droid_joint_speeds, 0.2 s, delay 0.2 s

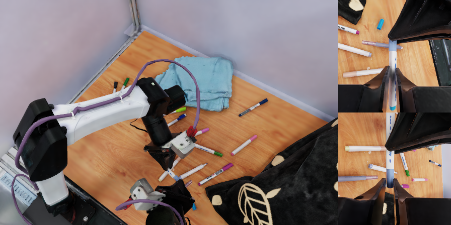R joints 68 86 47 3 23 -38, 226 30 133, 63 56 -54, 73 -17 66, 11. L joints -21 111 87 -76 54 79, 253 79 135, -41 -72 -56, -91 25 34, 12. Camera 148 2 772, 36 24 -90, 54 -84 -1

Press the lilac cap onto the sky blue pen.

[-0.02, -0.04, -0.05, 0.06, -0.06, 0.00, 0.63, 0.00, 0.00, 0.00, 0.00, 0.01, 0.00, 1.00]
